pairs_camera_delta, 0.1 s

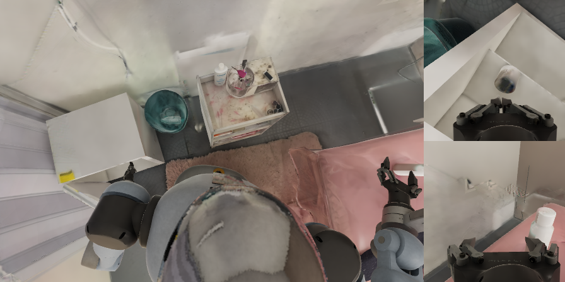R 622 80 713, 49 -67 57, 84 54 -9, 84. L -478 134 1273, -21 -51 83, -62 73 29, 6. Camera 1684, 0 -16 -99

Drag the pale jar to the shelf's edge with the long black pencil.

R: position x=+0 y=+0 z=+0 rotation rx=+0.0 ry=+0.0 rz=+0.1 grip=+1 | L: position x=+21 y=+32 z=-42 rotation rx=-1.6 ry=-0.3 rz=+0.0 grip=-6
